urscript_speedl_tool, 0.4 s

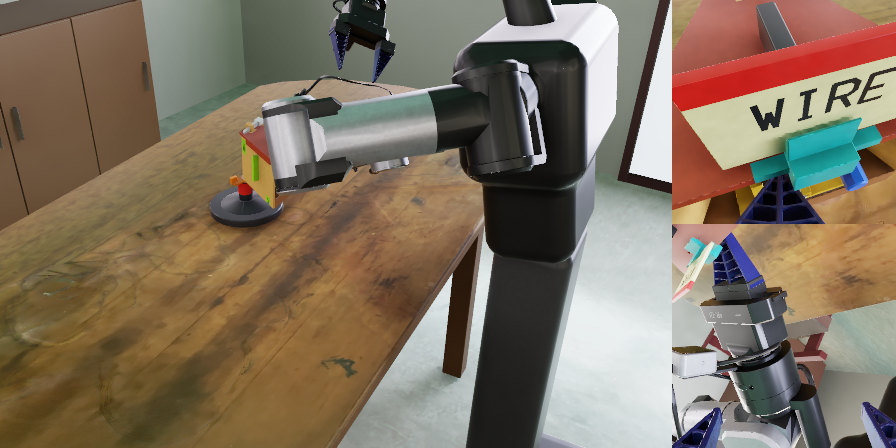R 44 466 1374, -16 68 -72, 88 42 20, 76. L -91 626 1277, -63 46 62, 70 0 71, 0. Camera 788, 0 51 86, 100 0 0

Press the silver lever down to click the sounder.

speedl(in_tool([0.000, 0.000, 0.000, 0.00, 0.00, 0.00]), a=5) # right
rq_move(70) # right
speedl(in_tool([-0.001, 0.002, -0.003, 0.00, 0.00, 0.00]), a=5) # left
rq_move(255) # left
